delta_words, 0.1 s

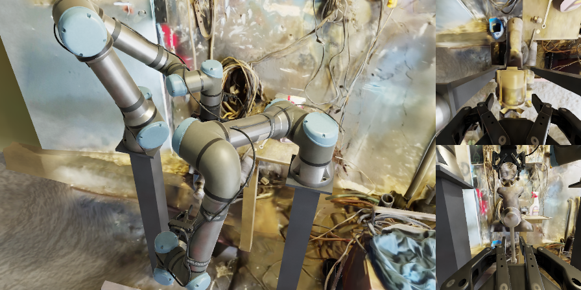R -86 1229 1030, 32 0 95, 95 0 -32, 35. L -31 1014 1212, -2 100 1, 95 2 -30, 87. Camera 1243, 0 66 76, 100 0 0

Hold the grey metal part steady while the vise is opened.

R right 8 up 2 away 22 tipaway 0 close 6 L left 2 down 23 tipaway 0
